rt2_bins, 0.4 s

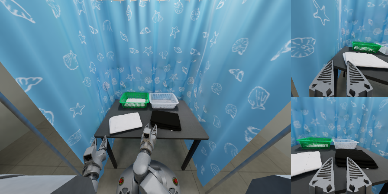R 363 -27 99, 96 -22 -20, -21 -98 8, 54. L 252 350 89, 93 30 -20, 31 -95 4, 54. Base. Camera -117 24 656, 86 0 -50, 0 -100 0

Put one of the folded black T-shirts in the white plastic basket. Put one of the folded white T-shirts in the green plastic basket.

0 128 128 128 128 128 128 139 128 128 128 128 128 128 140 144 128 127
